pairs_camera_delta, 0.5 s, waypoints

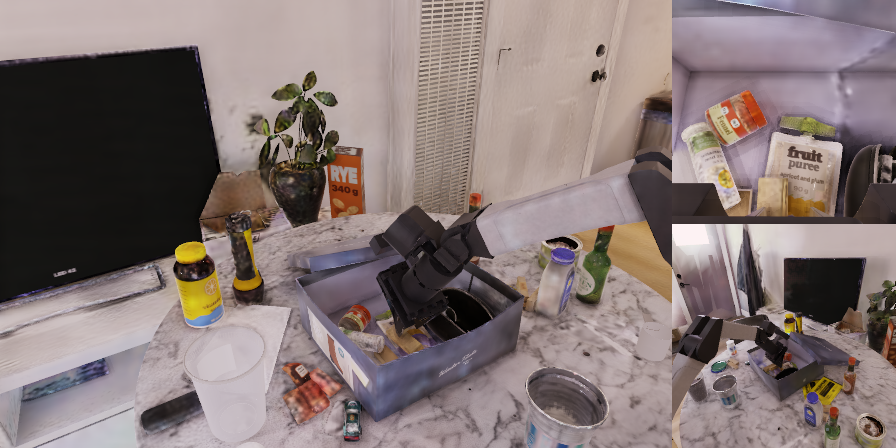R 131 185 808, -26 51 82, 86 -26 44, 37. Camera 586, -4 -89 -45

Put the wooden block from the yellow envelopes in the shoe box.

position x=+8 y=-58 z=-55 rotation rx=+1.6 ry=+4.4 rz=+2.0 grip=-1
